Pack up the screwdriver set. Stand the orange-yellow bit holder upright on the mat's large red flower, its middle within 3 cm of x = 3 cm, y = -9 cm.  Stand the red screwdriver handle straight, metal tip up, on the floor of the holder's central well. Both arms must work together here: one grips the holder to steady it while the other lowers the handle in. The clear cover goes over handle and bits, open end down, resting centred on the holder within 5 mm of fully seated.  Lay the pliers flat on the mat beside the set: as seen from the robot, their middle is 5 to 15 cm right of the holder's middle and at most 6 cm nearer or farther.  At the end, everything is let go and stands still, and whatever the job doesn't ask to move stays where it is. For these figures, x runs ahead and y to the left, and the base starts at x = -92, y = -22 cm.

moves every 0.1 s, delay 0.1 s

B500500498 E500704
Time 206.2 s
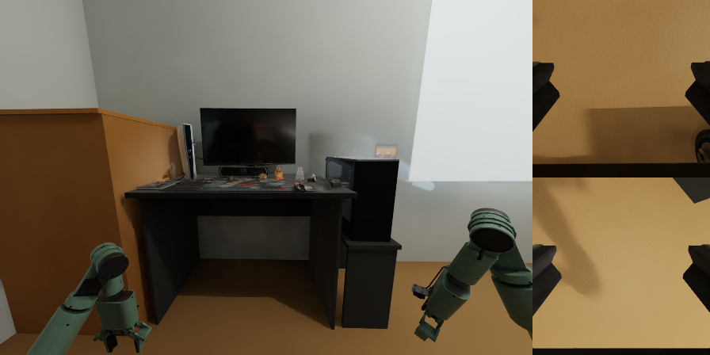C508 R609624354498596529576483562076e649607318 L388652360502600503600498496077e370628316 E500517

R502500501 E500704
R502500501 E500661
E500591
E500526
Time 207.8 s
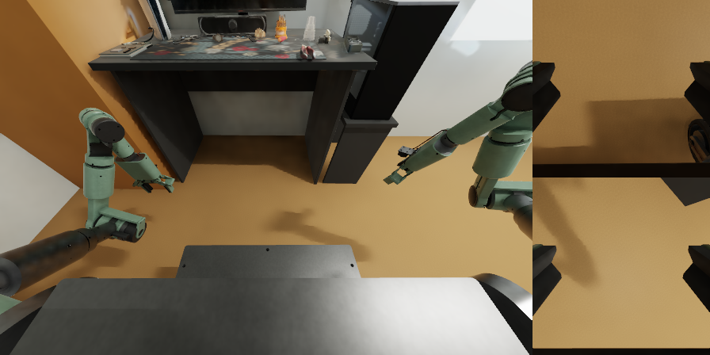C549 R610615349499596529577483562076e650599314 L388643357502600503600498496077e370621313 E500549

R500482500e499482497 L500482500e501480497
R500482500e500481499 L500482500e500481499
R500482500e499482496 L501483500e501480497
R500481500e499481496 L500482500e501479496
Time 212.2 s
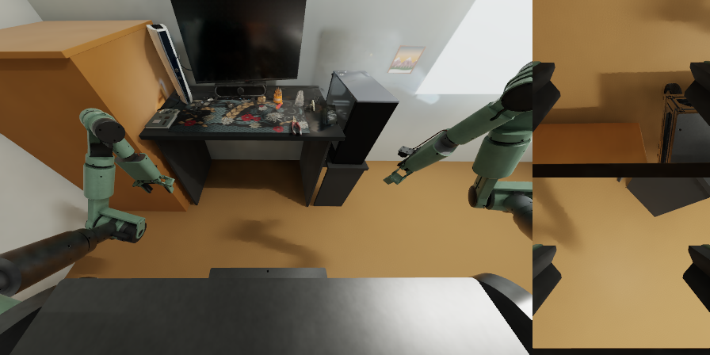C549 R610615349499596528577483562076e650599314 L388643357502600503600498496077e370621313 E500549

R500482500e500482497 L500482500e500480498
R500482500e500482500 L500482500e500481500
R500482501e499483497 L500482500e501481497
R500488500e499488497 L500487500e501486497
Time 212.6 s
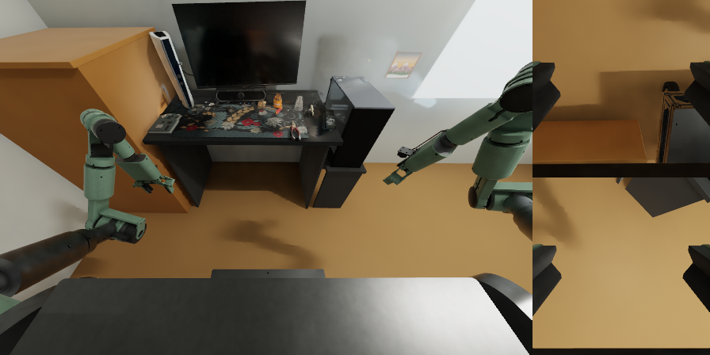C549 R610615350499596529577483562076e650600314 L388643357502600503600498496077e370622312 E500549

R500495500e500495498 L500495500e501494499
Re500499499 Le500499499
Re500499499 Le500498499
Re500499499 Le500499499
Re500499499 Le500498499
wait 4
R500492500e500492500 L500492500e500492500
R500485500e500485500 L500485500e500485500
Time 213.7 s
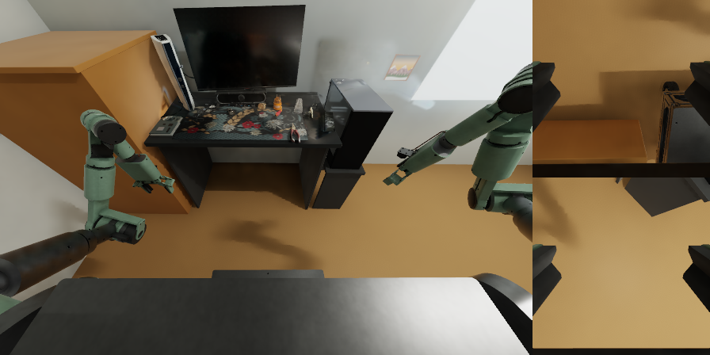C549 R609615349498596529577483562076e650597314 L388643356502600502600498496077e369619312 E500549

R500482500e500483497 L500482501e501481497
R500482499e499482496 L500482500e501480497
R500482500e500482498 L500482499e500481498
R500483501e499483496 L500483500e501481496
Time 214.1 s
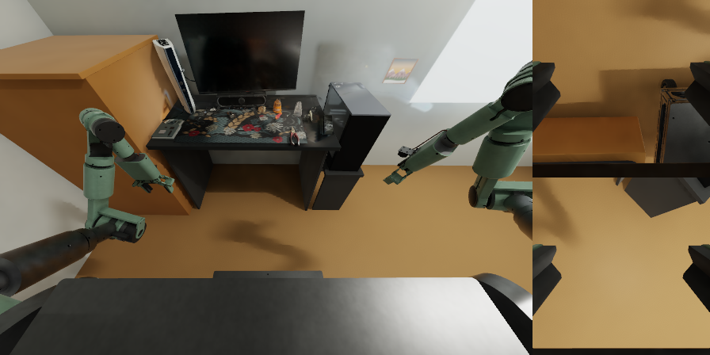C549 R609614350498596529577483562076e650597315 L388642356502600503600498496077e369619313 E500549

R500482500e499482495 L500482500e501479496
R500482500e499482498 L500482500e500480498
R500482500e499482496 L500482500e501480496
R500481500e499481495 L500481500e502479495
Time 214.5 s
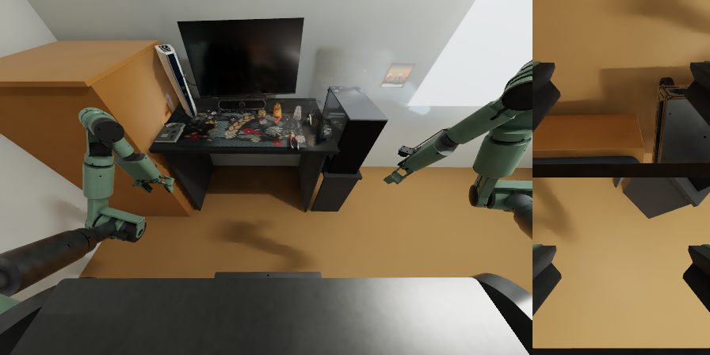C549 R610614349499596529577483562076e650598315 L388642357502600503600498496077e369620313 E500549

R500482500e499482497 L500482500e501480497
R500483500e499483494 L500483500e501480495
R500482500e499481494 L500482499e501478494
R500482500e499482496 L500482500e501480496
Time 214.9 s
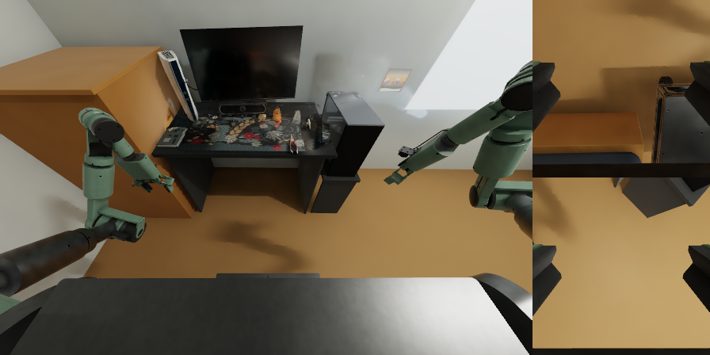C549 R610615349499596528577483562076e650598314 L388643357502600503600498496077e369620313 E500549

R500482499e499482499 L500482500e500481499
R500483500e499483496 L500483500e501480496
R500481500e499481496 L500481500e501479496
R500482499e499482498 L500481500e501480498
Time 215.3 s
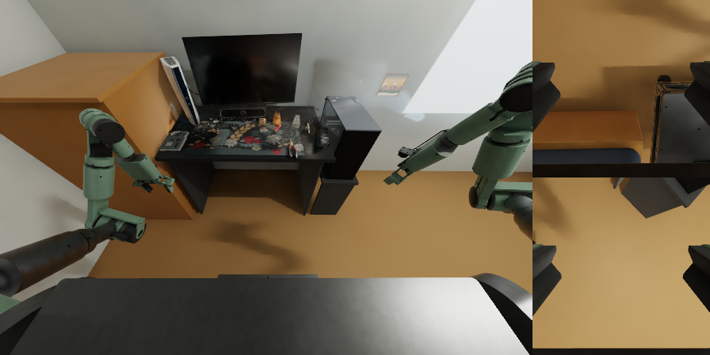C549 R610614350498596529577483562076e650597314 L388642356502600503600498496077e369619313 E500549

R499483500e499483495 L500482500e502480496
R500482500e499481495 L500482500e501479495
R500482500e499482497 L500482500e500480497
R500482500e500482499 L500482500e500481499
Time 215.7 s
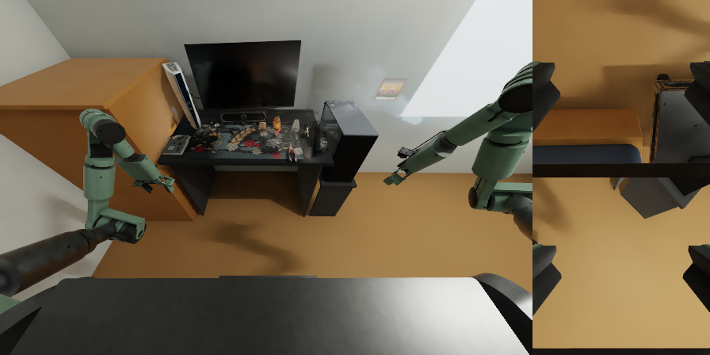C549 R610615349498596529577483562076e650598314 L388643356502600503600498496077e369620313 E500549

R500482500e499483497 L501483500e501481497
R500481500e499481496 L500482499e501480496
R500482500e500482498 L500482500e501481498
R500483500e499483496 L500482501e501480496
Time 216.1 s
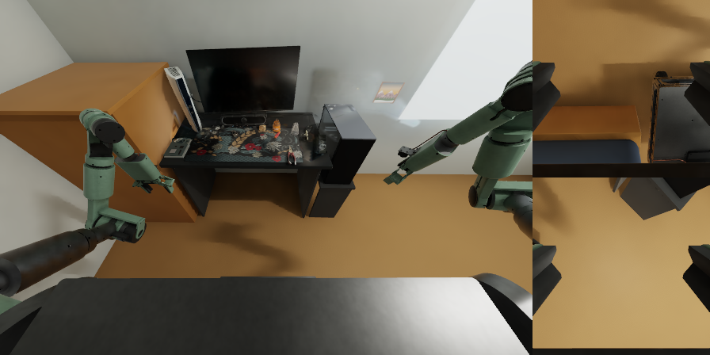C549 R610614349499596529577483562076e650598315 L388642356502600503600498496077e369620313 E500549

R500482500e499482495 L500481500e501479496
R500482500e499482498 L500482499e500480497
R500486500e499486495 L500486500e501483495
R500492499e499492495 L499492500e501489495
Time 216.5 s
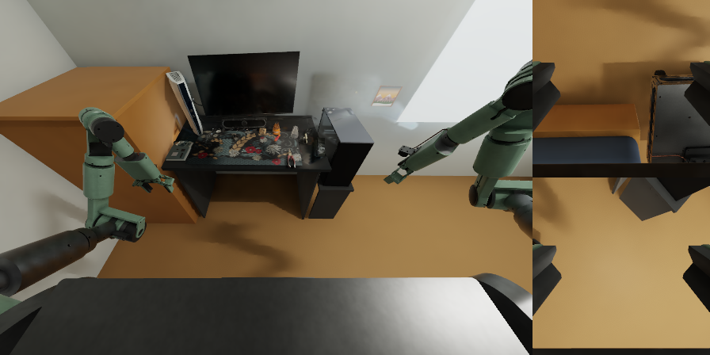C549 R610615349499596528577483562076e650599315 L388643357502600503600498496077e369621313 E500549

R500497500e500497498 L500497500e500496498
Re500499500 Le500499500
Re500499500 Le500500500
Re500500500 Le500500500
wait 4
R494502503499505501500 L511500500503501500500
R487505506499509501500 L522500501505501499500
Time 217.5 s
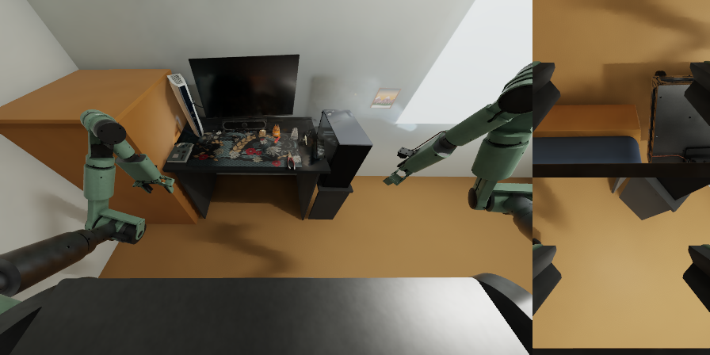C549 R609616350499596528579483560076e648599315 L390643357502600505600498496077e371621311 E500549

R477510512498515502500e485498513 L540500502509502498500
R470513516497520503500e480497516 L553500504512503498500e518508492
R468514517496522503500 L562500504513504498500e520509491
R465514518496523503500 L564501503514504499500
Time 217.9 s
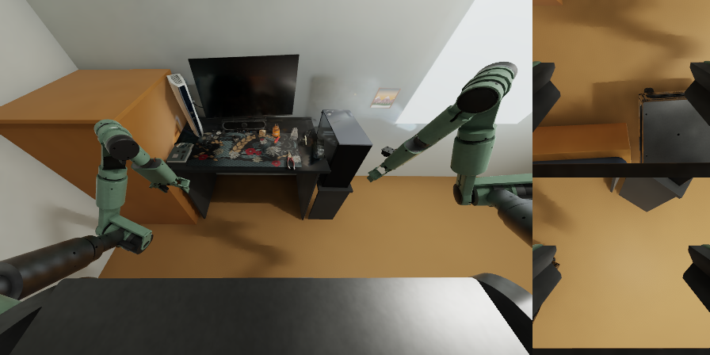C549 R598621356502597524593489535076e639600320 L410644358505598521600496492077e379625308 E500549

R464514518496524503500 L567501503515504498500
R464514518496524504500e467501513 L567501503515504498500
R464514518497524504500e469500511 L566500503515504498500
R464514518497523503500 L565500504514503498500
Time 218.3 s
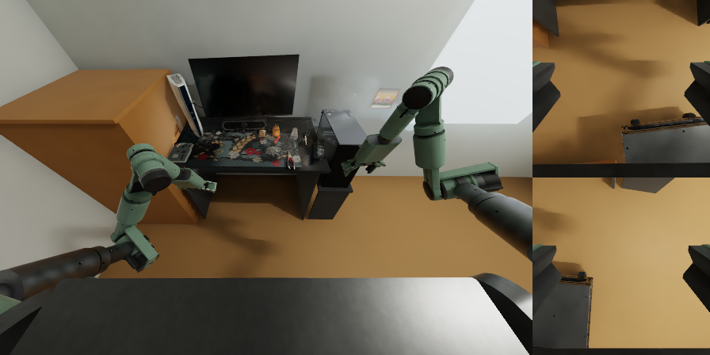C549 R583628364504598517600496499076e623602326 L438644360510590542599496486077e389629303 E500549

R465514518496522503500 L564500504514503498500
R466514517496522503500 L566500503515504498500
R472511514497519503500 L566500503515504498500
R476509511498515503500 L566500503515504498500
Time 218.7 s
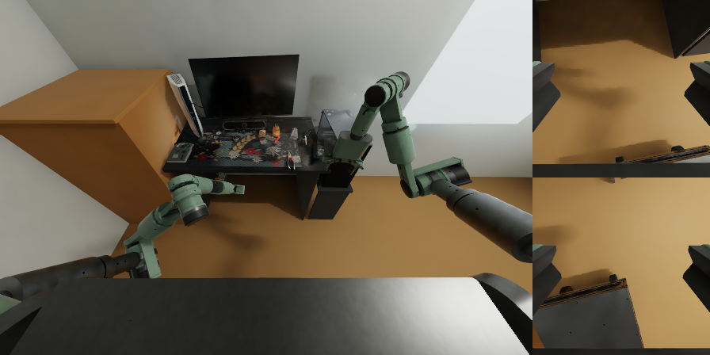C549 R569634372504599509594499465076e609603329 L470644361516577562598496480077e401630299 E500549

R482507508498511502500 L565499504515503498500e521495504
R488504506499507501500 L565499504515503498500e522491510
R494501503500503500500 L562498503514504499500
L560498503513504499500
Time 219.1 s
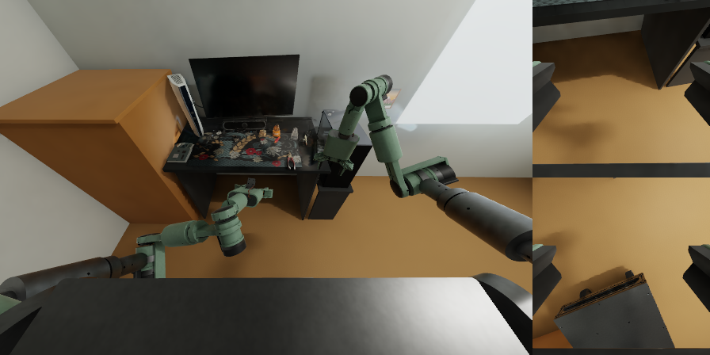C549 R565636374504600508590500457076e604603330 L494645362520564574597498476077e409628299 E500549

L551498503512503499500
L541500502510503499500e519487512
L529499501507502499500e514486516
L519497503505501500500
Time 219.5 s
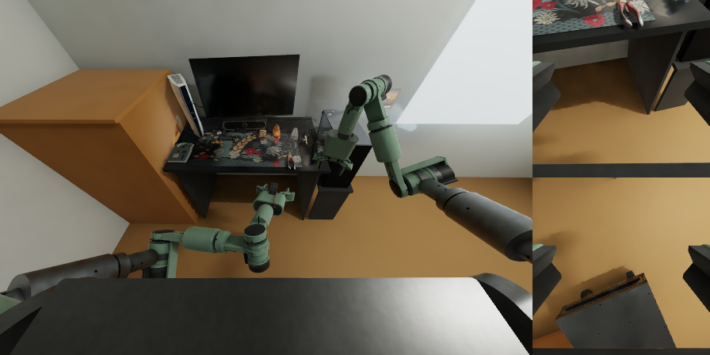C549 R565636374504600508590500456076e603603330 L513645363524551582596500472077e418625301 E500549

L510498501
L503498500
hold
hold
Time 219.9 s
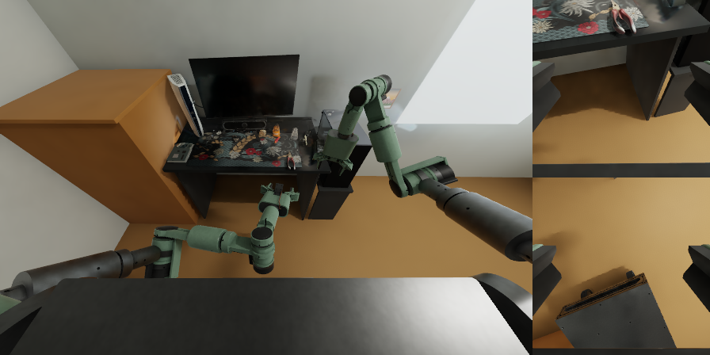C549 R565636374504600508590500456076e603603330 L514645363524551583596500472077e420624303 E500549

hold
B505500500
B510500500
B515500500
B518500500
B519500500
B519500500
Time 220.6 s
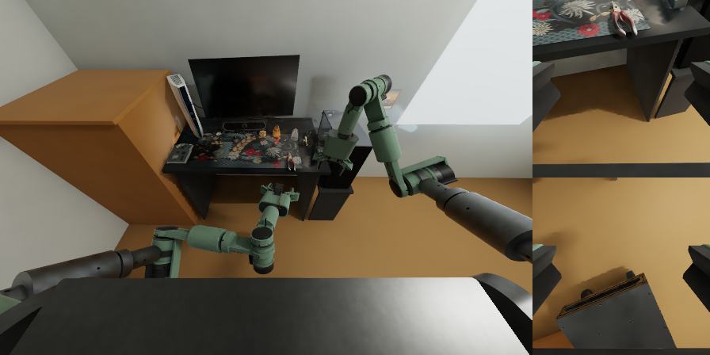C549 R565636374504600508590500456076e603603330 L514645363524551583596500472077e420624302 E500549

B519500500
B520500500
B520500500
B520500500
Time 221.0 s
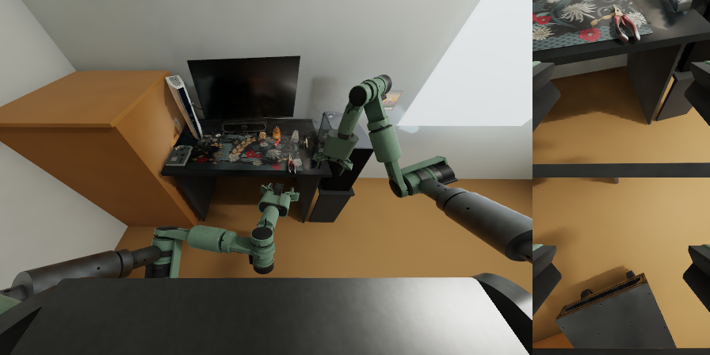C549 R565636374504600508590500456076e603603330 L514645363524551583596500472077e420624302 E500549

B520500500
B519500500
B519500500
B519500500
